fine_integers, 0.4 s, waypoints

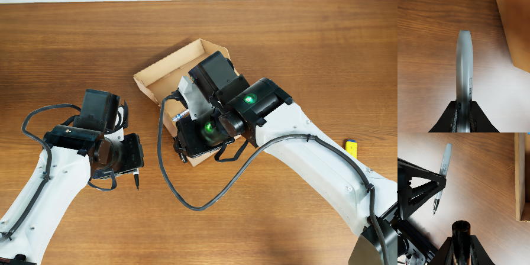R 282 49 187, -1 55 -83, 37 -77 -52, 13. L 280 152 106, 18 -27 -95, 16 -94 30, 10. Camera 30 33 916, 36 -2 -93, -3 -100 1
28164,4862,18669,-25175,-4852,-1268,1297,27974,15155,10630,28310,2691,2239,1048

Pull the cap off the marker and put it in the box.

33430,2694,17052,-26028,-8047,-1928,48,25108,17073,7079,30592,4135,2323,0
